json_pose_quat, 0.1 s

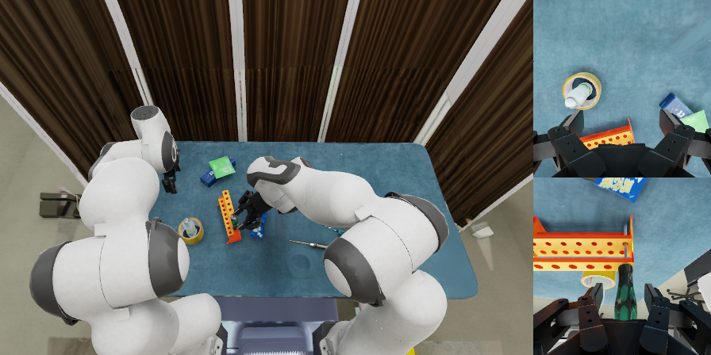R 372 114 151, -21 66 -72, -95 -30 0, 48. L 479 335 232, 0 0 -100, 100 5 0, 85. Camera -91 20 1133, 55 0 -84, 1 -100 1
{"right": {"position": [0.372, 0.114, 0.151], "rotation": [0.219, -0.749, 0.549, 0.300], "gripper": 0.048}, "left": {"position": [0.479, 0.335, 0.232], "rotation": [0.001, 0.689, 0.725, -0.001], "gripper": 0.085}}

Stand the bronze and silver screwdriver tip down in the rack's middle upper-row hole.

{"right": {"position": [0.378, 0.083, 0.186], "rotation": [0.207, -0.727, 0.578, 0.307]}, "left": {"rotation": [0.000, 0.688, 0.726, -0.002]}}
